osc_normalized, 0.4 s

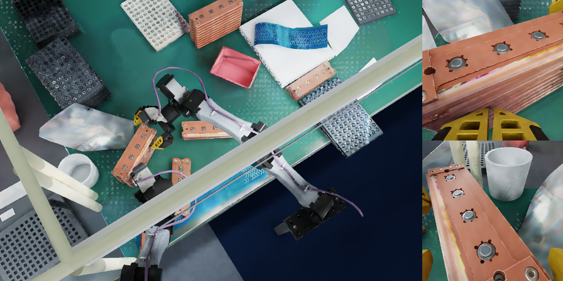R 510 41 117, -6 94 -34, 100 7 -1, 92. L 409 124 99, 90 8 -43, 8 -100 -2, 0. Camera 58 72 1349, 25 -16 -96, -53 -85 0

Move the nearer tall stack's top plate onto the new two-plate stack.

[0.000, 0.000, 0.000, 0.000, 0.000, 0.000, -1.00, 0.000, 0.000, 0.000, 0.000, 0.000, 0.000, 1.00]
